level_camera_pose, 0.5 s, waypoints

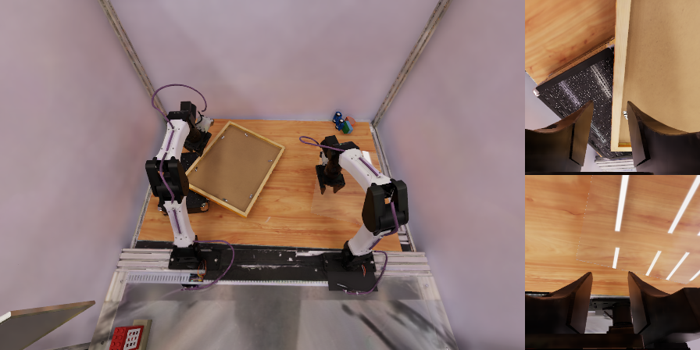R 261 864 438, 1 100 7, 100 -2 9, 48. L -315 825 620, 0 96 29, 89 13 -43, 45. Camera 959, -2 86 51, 100 2 0
R565716359501600507600498509048 L421706405500596529589513457045

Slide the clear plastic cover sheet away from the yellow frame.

R556734354509599511597494475050 L421706405500596529589513457042
